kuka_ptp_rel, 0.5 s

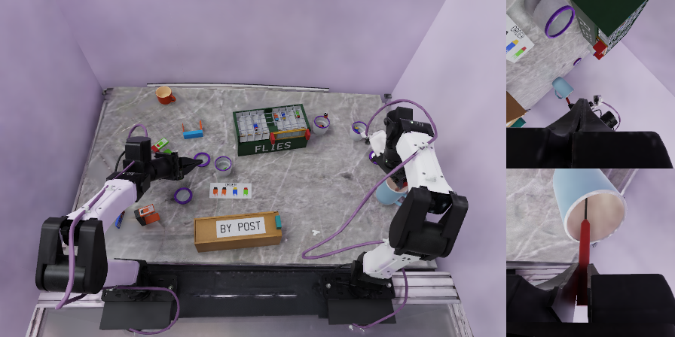R joints -13 90 74 -65 17 -41, 262 -436 157, 8 -32 -94, 45 -84 32, 12. L joints -4 77 38 -3 33 -98, 332 158 161, 59 -59 -55, 71 6 70, 0. Camera -164 16 965, 51 -3 -86, -1 -100 2

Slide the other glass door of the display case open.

R: PTP_REL {A1 -0.06, A2 0.01, A3 0.08, A4 -0.14, A5 -0.07, A6 0.29}
R: GRIP(0.0)
